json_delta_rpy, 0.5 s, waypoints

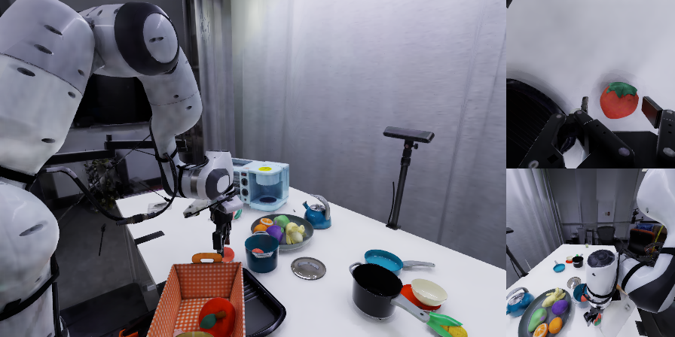R 466 266 49, -1 0 -100, 69 72 -1, 73. Camera 121 -423 552, 55 79 -27, 82 -57 -3

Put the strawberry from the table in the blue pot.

{"arm": {"position": {"x": 12.6, "y": 5.2, "z": -32.0}, "rotation": {"roll": 0.0, "pitch": -0.7, "yaw": -0.3}}}
